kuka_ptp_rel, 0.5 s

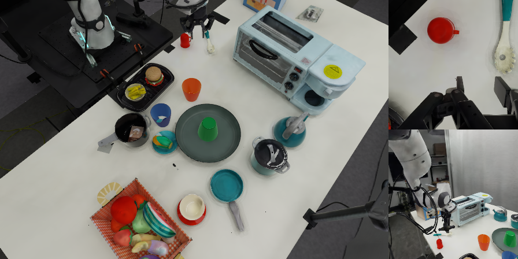R joints -5 5 36 -146 -3 152 77, 384 252 108, 0 4 -100, 67 75 3, 44. Camera 926 -401 880, -29 35 -89, 76 66 1

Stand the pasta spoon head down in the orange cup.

PTP_REL {A1 1.76, A2 8.31, A3 2.51, A4 4.95, A5 5.88, A6 0.04, A7 -2.18}
GRIP(44.6)
